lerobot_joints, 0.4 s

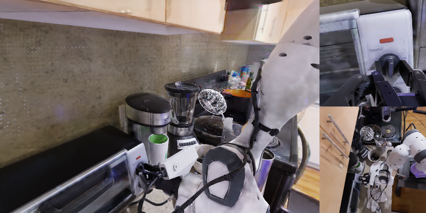R joints 1 20 26 -140 -152 119 -12, 600 216 138, 98 5 -20, 2 -99 -14, 31. Camera 281 488 524, 63 -69 -36, -74 -68 1
{"j1.pos": 1.0, "j2.pos": 19.6, "j3.pos": 25.8, "j4.pos": -140.0, "j5.pos": -151.8, "j6.pos": 119.2, "j7.pos": -11.9, "grip.pos": 35}

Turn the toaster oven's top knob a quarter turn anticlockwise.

{"j1.pos": 1.0, "j2.pos": 19.4, "j3.pos": 25.6, "j4.pos": -139.9, "j5.pos": -151.9, "j6.pos": 119.5, "j7.pos": -11.9, "grip.pos": 0}
